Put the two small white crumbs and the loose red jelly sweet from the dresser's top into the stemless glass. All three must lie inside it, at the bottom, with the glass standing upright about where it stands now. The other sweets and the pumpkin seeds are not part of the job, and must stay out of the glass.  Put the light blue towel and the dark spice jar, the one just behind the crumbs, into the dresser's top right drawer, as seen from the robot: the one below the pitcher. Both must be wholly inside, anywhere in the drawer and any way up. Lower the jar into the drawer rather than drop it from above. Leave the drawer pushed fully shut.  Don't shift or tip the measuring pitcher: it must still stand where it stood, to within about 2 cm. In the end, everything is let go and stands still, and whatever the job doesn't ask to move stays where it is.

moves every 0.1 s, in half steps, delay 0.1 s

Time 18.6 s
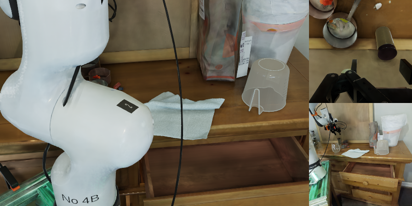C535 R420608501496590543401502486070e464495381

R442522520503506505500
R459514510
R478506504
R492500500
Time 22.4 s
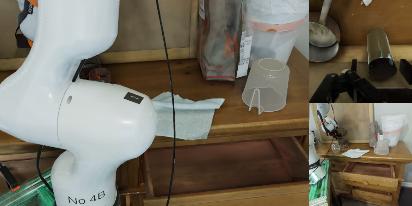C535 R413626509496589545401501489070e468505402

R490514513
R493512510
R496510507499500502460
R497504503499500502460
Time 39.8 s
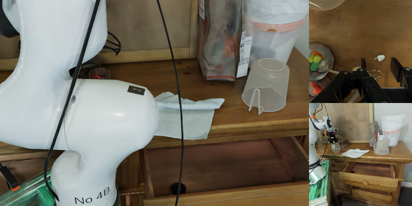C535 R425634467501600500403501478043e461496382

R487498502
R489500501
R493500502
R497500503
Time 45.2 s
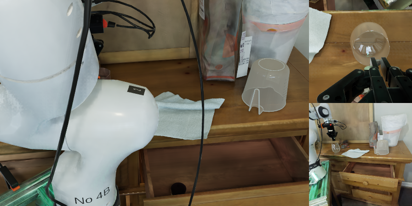C535 R451611442502600498401501489013e462494336

R510502482505500506490
R505498489505498506490
R505496491
R504496493
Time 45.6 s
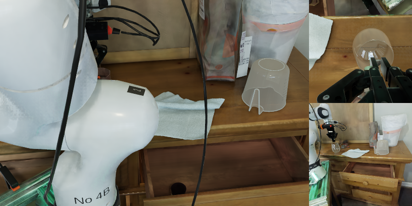C535 R452611440499600499401499489013e461495332

R501498496
hold
hold
R497502501
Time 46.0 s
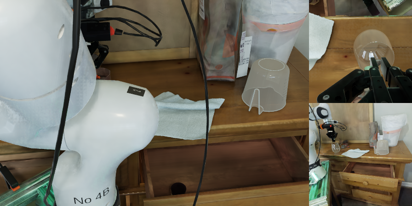C535 R452610440499600501401499488013e461495330

R497502503
hold
hold
hold
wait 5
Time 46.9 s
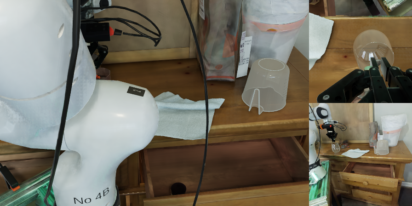C535 R452611440499600500401499488013e461495330

hold
hold
hold
hold
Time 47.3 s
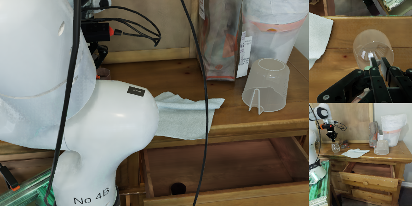C535 R452611440499600500401499488013e461495331

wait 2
R503528499
R503558499
R503580499
R504594495
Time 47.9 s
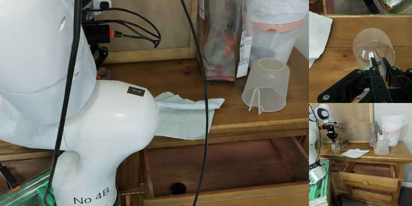C535 R452615441499600501401499488013e461494335

R502570492
R502544494
R501518496
R501506496
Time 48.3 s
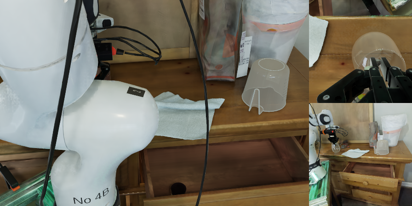C535 R452624440499600499401499488013e461492342

R501500496503502499514
R501500496503502499510
R501500496503502499510
R502500494
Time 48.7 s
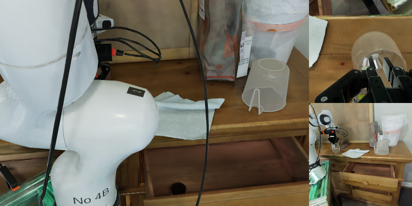C535 R452624441499600500401499489022e461492342

R504472495
R504444495
R501398496
R497362497
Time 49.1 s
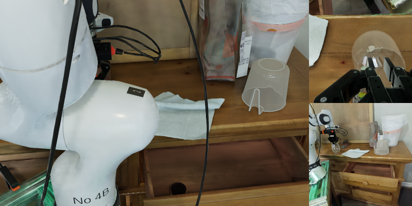C535 R452620441499600500401500489022e461493338

R455376524498500499516
R419404546498500499516
R377466566496500501513
R349518581491500501505
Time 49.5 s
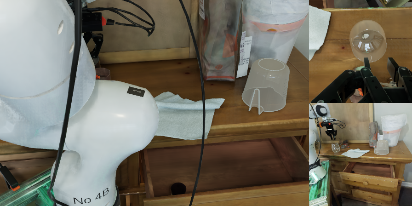C535 R445604446501600505401502489039e459494335

R337556592489500503500
R333576605488502505500
R351596602489502503500
R370608600489500503500
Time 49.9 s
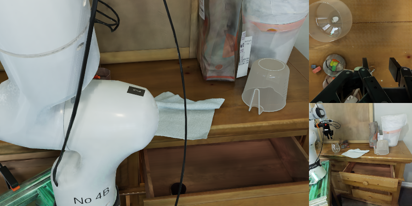C535 R425609454501600504401501490039e458492350

R398620586491500501500
R418628575493500502500
R442616559493500502500
R457602545
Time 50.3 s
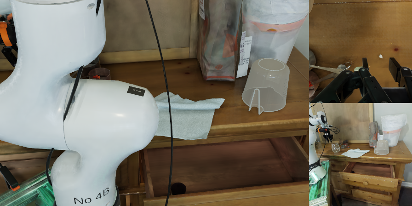C535 R410624464500600502401500490039e458494375

R472568531
R484538524
R494518519
R501506517
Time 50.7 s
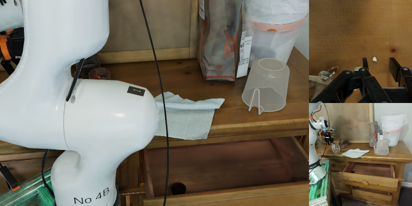C535 R405634467498600499400498490039e459498388

R503504516
R507506513
R505508510
R505508506
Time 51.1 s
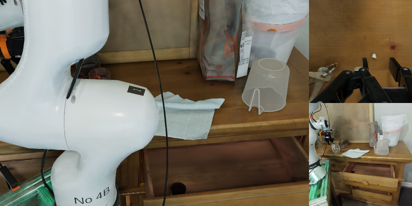C535 R405634468499600500401499490039e459499389

R503506503
hold
hold
R501498496
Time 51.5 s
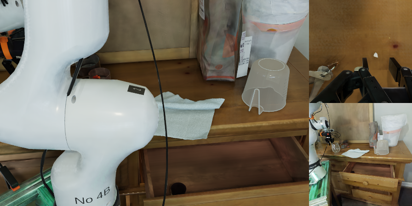C535 R405635469499600499401499490039e458499391

R501496496
R501498496
hold
hold
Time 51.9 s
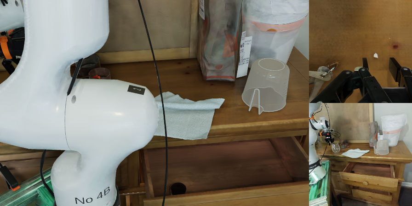C535 R405635469500600499401500490039e458499391

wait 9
R502518494503500499490
R500538492503500499490
R500544492503500499492
R495546496
R492540504
